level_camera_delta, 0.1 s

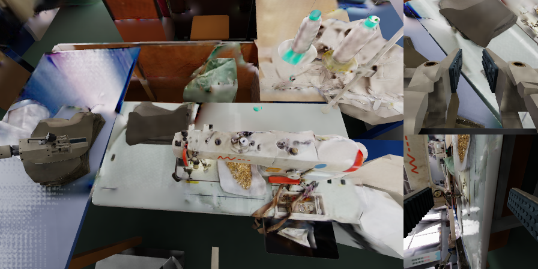R -5 678 -110, 6 31 95, -3 95 -31, 76. L -538 633 266, 69 62 38, 65 -29 -70, 24. Camera 747, -7 91 41, 100 7 0

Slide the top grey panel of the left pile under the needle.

L461495485508521506503
